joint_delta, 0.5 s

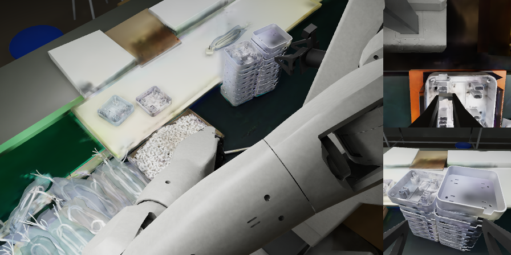R joints 45 -3 -3 133 -4 -19 1, 361 -241 240, 94 1 -35, 1 -100 0, 89. L joints 35 60 -89 -115 -43 -26 71, 230 216 47, -29 6 -96, -1 100 6, 16. Camera -11 562 980, 41 -40 -82, -70 -71 0

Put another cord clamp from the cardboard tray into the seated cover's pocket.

R499501503501502498498500 L493487495522485495485495
